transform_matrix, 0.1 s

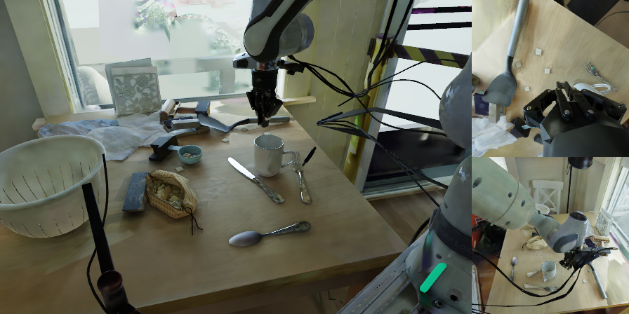R 592 -93 103, -2 -1 -100, -100 1 2, 17. Camera -61 539 558, 65 -53 -54, -63 -78 0
matrix: -0.006 -1.000 -0.024 0.592 -1.000 0.006 -0.009 -0.093 0.009 0.024 -1.000 0.103; gripper: 0.017

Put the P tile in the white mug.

matrix: -0.011 -1.000 -0.008 0.546 -1.000 0.011 0.005 -0.064 -0.005 0.008 -1.000 0.132; gripper: 0.000
